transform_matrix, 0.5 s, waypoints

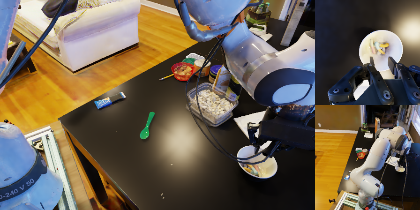R 599 -235 113, 0 0 -100, -64 77 0, 35. Camera 149 -391 623, 38 64 -67, 85 -52 -1
matrix: -0.772 -0.636 0.002 0.599 -0.636 0.772 0.001 -0.235 -0.003 0.000 -1.000 0.113; gripper: 0.035

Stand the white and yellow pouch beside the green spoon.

matrix: -0.892 -0.435 0.122 0.696 -0.418 0.898 0.139 -0.063 -0.170 0.073 -0.983 0.212; gripper: 0.066
